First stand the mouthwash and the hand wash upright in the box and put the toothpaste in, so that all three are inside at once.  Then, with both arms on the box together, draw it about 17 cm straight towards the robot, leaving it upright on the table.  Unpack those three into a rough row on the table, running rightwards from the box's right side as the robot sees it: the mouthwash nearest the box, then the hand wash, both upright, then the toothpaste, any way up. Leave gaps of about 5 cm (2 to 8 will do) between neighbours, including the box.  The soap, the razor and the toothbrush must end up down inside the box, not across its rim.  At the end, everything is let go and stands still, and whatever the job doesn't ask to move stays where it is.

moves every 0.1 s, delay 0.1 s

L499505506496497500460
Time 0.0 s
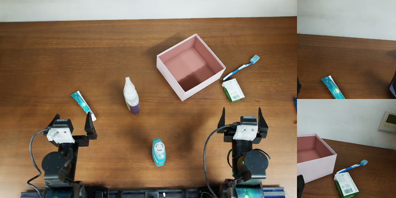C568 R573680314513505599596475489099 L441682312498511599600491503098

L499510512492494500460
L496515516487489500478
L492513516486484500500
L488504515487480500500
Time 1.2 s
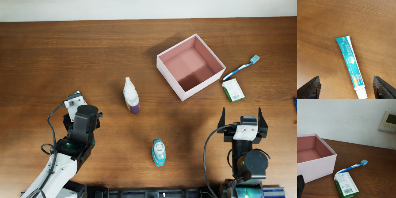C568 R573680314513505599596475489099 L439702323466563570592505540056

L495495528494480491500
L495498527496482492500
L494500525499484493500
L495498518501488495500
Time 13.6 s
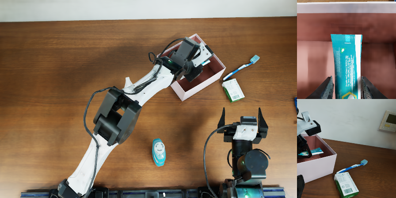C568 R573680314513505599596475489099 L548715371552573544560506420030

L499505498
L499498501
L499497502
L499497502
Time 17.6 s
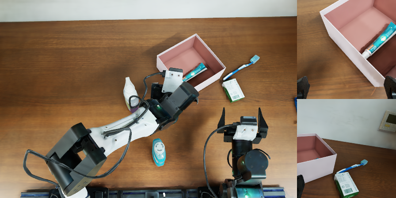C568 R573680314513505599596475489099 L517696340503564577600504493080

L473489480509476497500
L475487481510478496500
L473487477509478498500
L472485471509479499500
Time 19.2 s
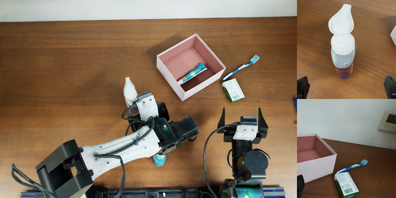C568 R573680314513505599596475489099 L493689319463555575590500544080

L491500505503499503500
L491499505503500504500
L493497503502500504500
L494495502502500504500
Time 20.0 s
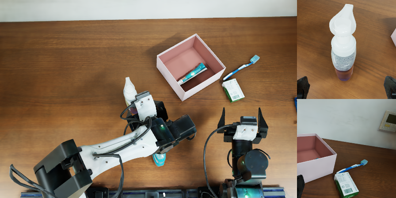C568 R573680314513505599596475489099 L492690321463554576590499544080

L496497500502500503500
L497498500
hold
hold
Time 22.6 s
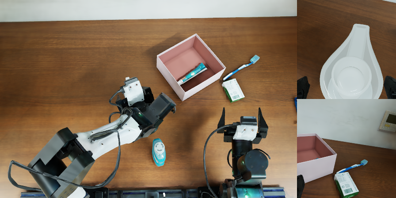C568 R573680314513505599596475489099 L482699337462551577590501544080

L503503501499501499460
L501501501500500499471
L500501500499500500487
L500501500499500500488
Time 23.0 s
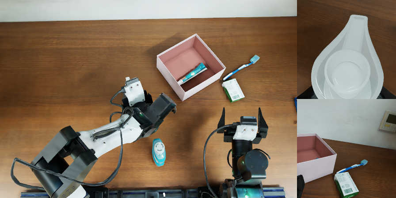C568 R573680314513505599596475489099 L483700337462552577590500544043

L500501500500500500488
L499488503503499500488
L497475505506497501490
L498468503504498501490
L499461503503499500490
L503452504504500497490
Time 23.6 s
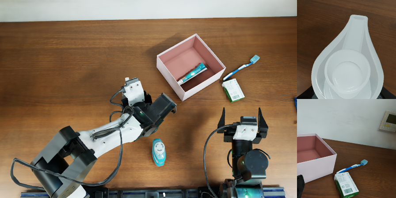C568 R573680314513505599596475489099 L482700336460553575590506543043

L506443505506500494490
L506445508509499493490
L505453509511499493490
L503463508510498495490
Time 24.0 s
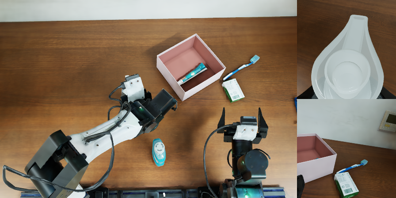C568 R573680314513505599596475489099 L482694335462557572591508542043

L501468507510498496490
L501467507510498496490
L501467508510498496490
L501469508510498497490
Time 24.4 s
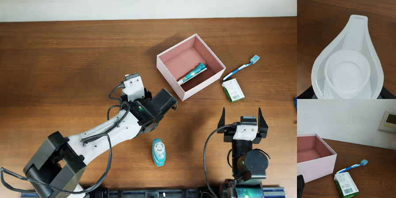C568 R573680314513505599596475489099 L483692336463557573591506541043

L499477505508498499490
L498489503505498501490
L499497501
hold
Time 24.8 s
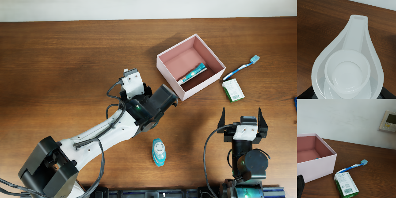C568 R573680314513505599596475489099 L483686337463553576590501543043

hold
L502501500
L502501500
L502502500
L501502500
L501502500
L501502499
L501502499
L501502499
L500502500
L500502500
L500502500
L501502499
L501502500
L512497500499503500490
L523492500499506500490
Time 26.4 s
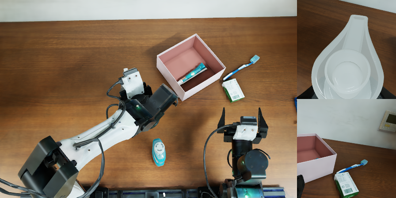C568 R573680314513505599596475489099 L483685338462552577590501544043

L535483510499510499490
L544477519500513499490
L544473531499517500490
L544472537499520501490
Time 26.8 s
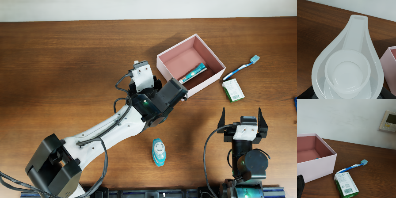C568 R573680314513505599596475489099 L493678342470551581593496537043

L541478534497522503490
L536484531496522504490
L533489528496521504490
L525494520497517503490
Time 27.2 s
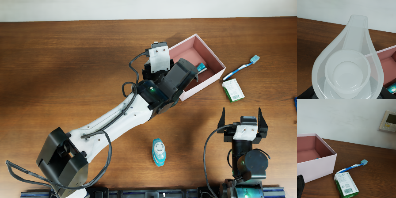C568 R573680314513505599596475489099 L507668353486549586598495519043

L528495521498518502490
L531495524498519502490
L536493530499520501490
L527497521499516501490
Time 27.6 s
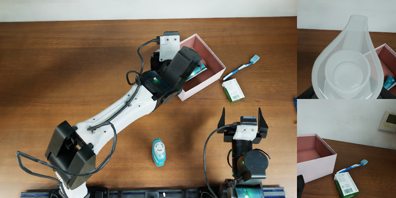C568 R573680314513505599596475489099 L515666360498549587600497504043

L529500521499517500490
L532502523499519500490
L535502527500520499490
L535509527500520499490
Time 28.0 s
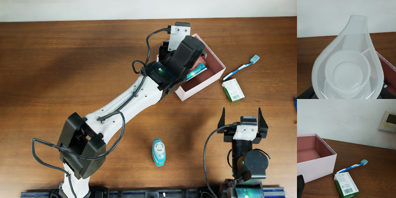C568 R573680314513505599596475489099 L524666367509549587600498491043

L536513526500521499490
L529511519500518499490
L526516517500517500490
L526517517501517499490
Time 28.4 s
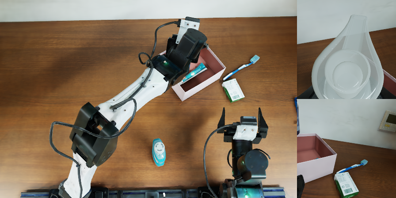C568 R573680314513505599596475489099 L532671375520549585597498478043

L524521518501517498490
L521527515500516499490
L517528512499513499490
L515527509499511499490
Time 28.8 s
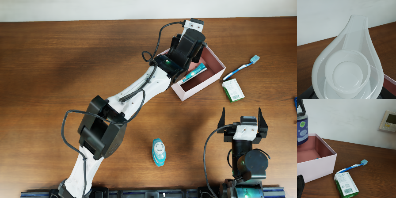C568 R573680314513505599596475489099 L538680380529549583595499468043

L514524507499509499490
L511521506500508498490
L509513504500507498490
L505512503499505499490
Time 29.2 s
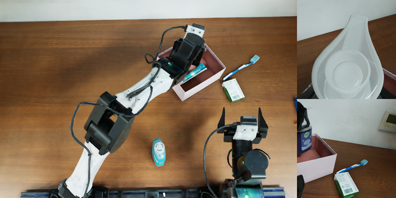C568 R573680314513505599596475489099 L541688382531549581593499464043

L502514503498504500490
L502515504499504500490
L501514504499504500490
L500511504499503500490
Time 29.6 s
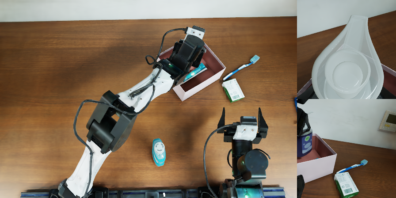C568 R573680314513505599596475489099 L541692383531550581593500464043

L499510504
L499511504500502500490
L499511505
L498510504
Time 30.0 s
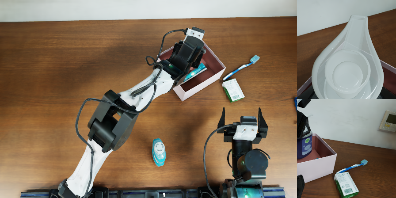C568 R573680314513505599596475489099 L541694383531550581594500465043

L498509503
L499507502
L499506502
L499506501
L499506501
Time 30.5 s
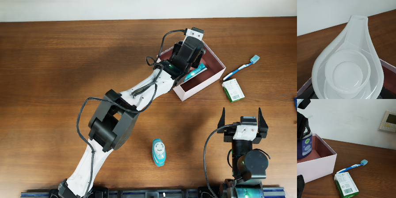C568 R573680314513505599596475489099 L541695384530550581594500465043

L499507500
L501508498498503501490
L502508497498502501490
L503507496
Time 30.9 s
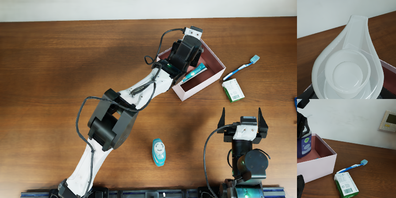C568 R573680314513505599596475489099 L540695385531549581593500464043

L502505497
L502503498
L502500498
L501499499
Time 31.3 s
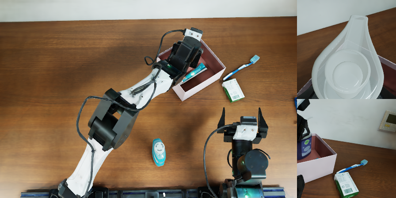C568 R573680314513505599596475489099 L540697385531550580593500463043

L501499499
L501499499
hold
R494499499499499500472 L501501499500500500528
R488498499498498501472 L501502500500500500528
R480495498497498502486 L500503500500500500518
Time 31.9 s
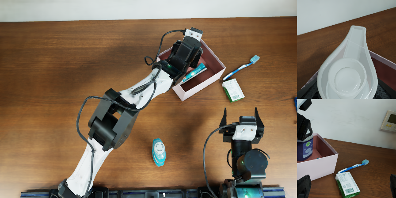C568 R571681315510506599596475492078 L540697385531550580593500463060

R479489497497499503500 L500503500
R478486495495500504500 L495500491
R479484495494501504500 L491496483
R478484492493500505500 L482492472
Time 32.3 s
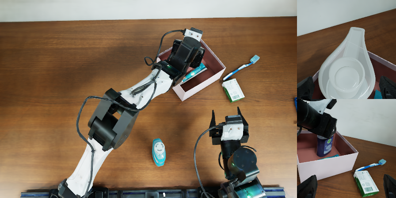C568 R559681314499514599597475504071 L540698384531550580593500463070

R478485490493500506500 L476477469
R488485492496502506500 L481472476
R492485492497503506500 L478475478501499498500
R492487490496502505500 L472486476
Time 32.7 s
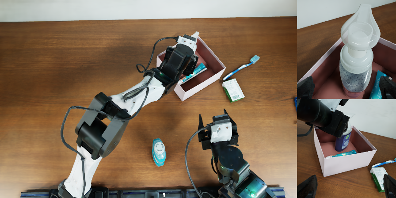C568 R549680310491524597597478514071 L533695376531551580593501463070

R486487488495499505500 L466492471498499501500
R493487493497501506500 L476491479
R493486493497501506500 L472489482
R491488490496500505500 L465491482499499500500
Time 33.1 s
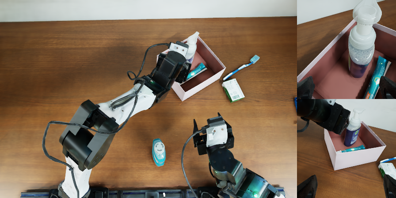C568 R545679307487530594596481520071 L526693367531552579593501463070

R486488487495497505500 L457494478
R491488492497500506500 L469492484
R492488492497500506500 L471492482499500500500
R490489489496499505500 L469494479498500500500
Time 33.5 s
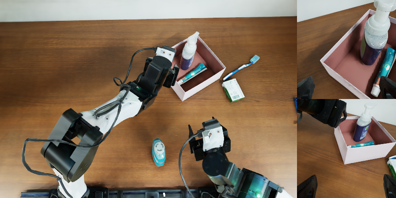C568 R540679302481537591595483527071 L515691362529553580594501465070

R487489486494497505500 L461494475497500501500
R491488491497499505500 L469493482
R491489492497500506500 L470495480497500501500
R490491489496499504500 L469498476496500501500
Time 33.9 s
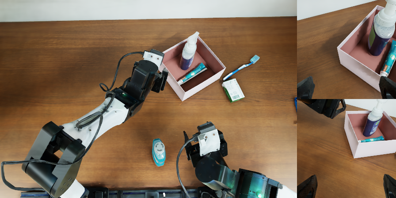C568 R536678298475543587593486534071 L505688356528554579594501466070

R487491487495497504500 L462499472495500502500
R491489492497499505500 L471496480
R492489492497500505500 L472496480
R491491490496499504500 L469499476496501501500
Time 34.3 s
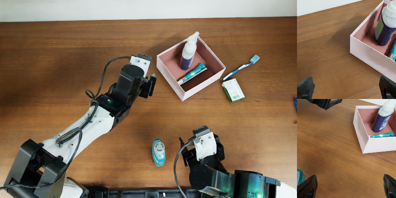C568 R532678293470548582591489540071 L495685350527556578594501467070

R488492488495498504500 L463500471494500502500
R492492492497499504500 L473497479497500501500
R492492492497499504500 L475497479497501500500
R491493490497498503500 L470501475496501501500
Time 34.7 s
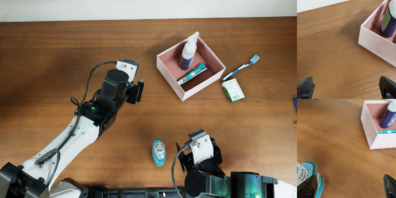C568 R529678290467552578589491544071 L486683343525558577595501468070

R488493488496497502500 L464500470495501501500
R491493492497499503500 L475498478497501501500
R491493492497499503500 L477498478497502501500
R491494490496498503500 L473502475495502501500
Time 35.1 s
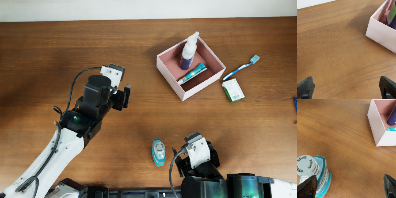C568 R526678286464555575588493548071 L475680337524560576595501469070

R489495488496497502500 L466501471495501501500
R492494492497498503500 L479499480497502500500
R492495491496499502500 L481500479497503500500
R490495490496498502500 L476503476495503501500
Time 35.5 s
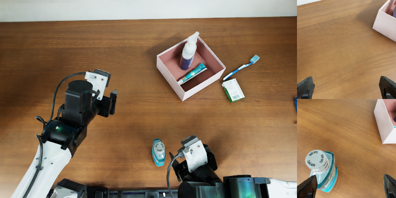C568 R524679283462558572586494551071 L466678330522562575596501471070

R489496489496498502500 L475500476496502501500
R489497489496497502500 L476497476498503500500
R488498489496497502500 L475497474497503500500
R490497492497498502500 L483498480498504500500
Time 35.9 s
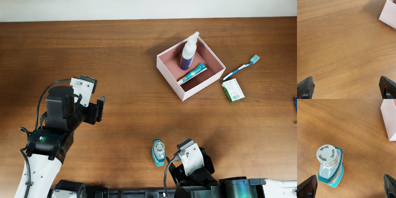C568 R521680280460561568584496554071 L455676323519565573596502473070

R489498493497498502500 L485494482499505500500
R487498493497498502500 L483492480498505500500
R485499494497497502500 L477485478500504500500
R486500495497497502500 L480476482504505499500
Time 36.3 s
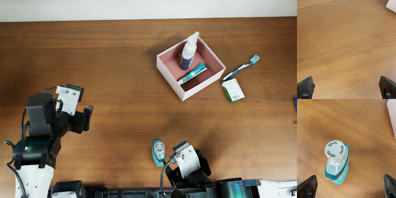C568 R519681278459563565583497556071 L446677316518570569597501474070

R489499497498498502500 L486476485505506499500
R493500499 L492480488504507499500
R495501500500498500500 L494482490504507500500
R496501501 L495483492504506500500
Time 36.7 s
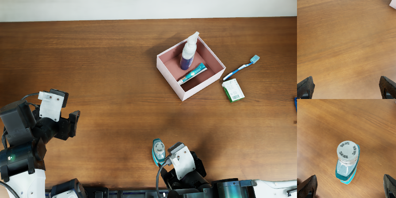C568 R515681277455564562582501558071 L439673311518569570597500475070

R497502502 L497485493503506500500
R499503502 L498487495503505499500
R500504502500499498500 L498489496502504499500
R500505502 L498490496502504499500
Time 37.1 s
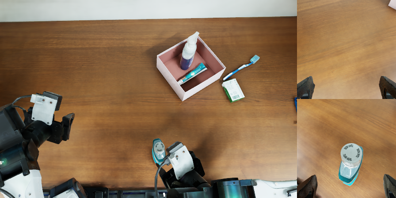C568 R514681277454564562581502559071 L436670308519568571596502473070

R499505502 L498489496502503499500
R499506502 L498490496502503499500
R500506502 L500491498502503499500
R502506502501500497500 L502493499502503498500
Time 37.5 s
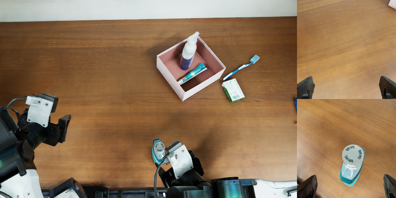C568 R513681277453564561581503559070 L435668307519568571596503472070

R502506502501500497500 L503494500502502498500
R502506502501500497500 L503494500501502498500
R502506502501500497500 L503494500
R501504501 L503494500
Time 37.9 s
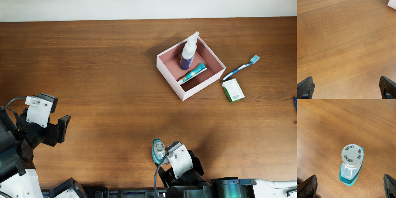C568 R513682277454564561581502559070 L435668307520568571596503471070

R500502501 L502496500
L501498500
hold
hold
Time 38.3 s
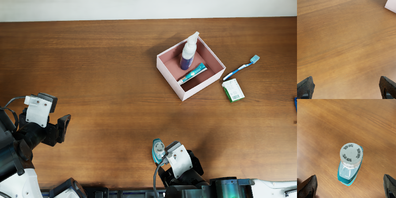C568 R514683277455565561581500559070 L435667307522567571595502470070

hold
hold
R496506506499499499500
R492512512498498498500
R489520516496495495500
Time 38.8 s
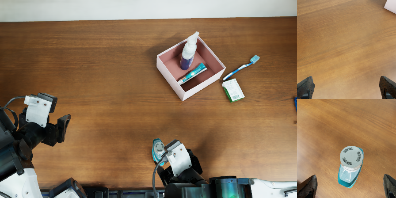C568 R513683279455564562582502558070 L435666307522567571595501469070

R486526517495492493500
R486525512496491493500
R488524506497491494500
R492515500498493496500
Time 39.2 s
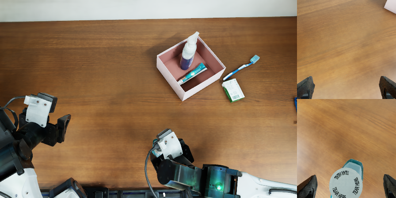C568 R509690287457568559581501559070 L435666307522567571595501469070

R496506498498495498500
R498501497499497499500
R498500498
R498500498
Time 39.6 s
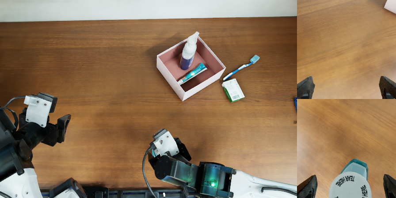C568 R508693287456570557579499562070 L435666307522567571595501469070

R498499498
R498499498499499501460
R499499498499499501460
R499499499500499501471
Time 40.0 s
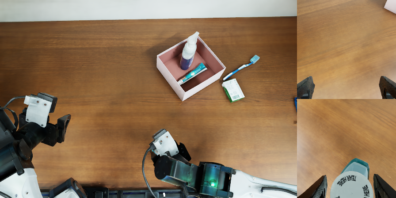C568 R507693287456570556578499562041 L435666307522567571595501469070

R499498500500500500487
R499499500500500500488
R499498500500500501488
R497487502501501503488
R496476504503502505490
R497468503502501504490
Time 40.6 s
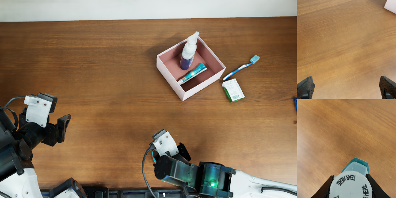C568 R507693287456570556578499563032 L435666307522567571595501469070

R497460503502501503490
R495451503502501504490
R494447502501501505490
R494458503502501505490
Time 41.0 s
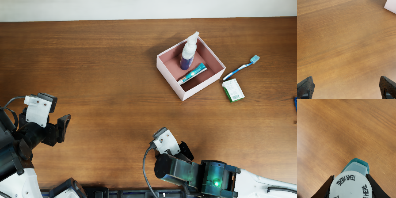C568 R509687286459573554578497563032 L435666307522567571595501469070

R494471504502501506490
R495481504502501505490
R496483503502501504490
R496483504502502504490
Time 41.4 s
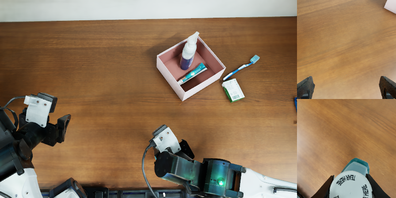C568 R508682286457573553577498564032 L435666307522567571595501469070

R497483504503502504490
R497485504503502503490
R499489504502502502490
R500493504
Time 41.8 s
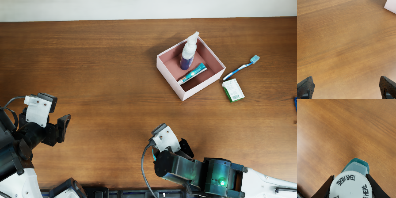C568 R507679286456571554577500563032 L435666307522567571595501469070

R501497502
hold
hold
hold
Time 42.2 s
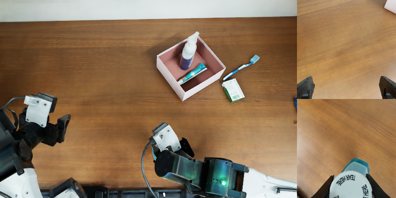C568 R507678287456571556578499563032 L435666307522567571595502469070

hold
hold
R502493507500502500490
R505486514500505500490
R509477529500510501490
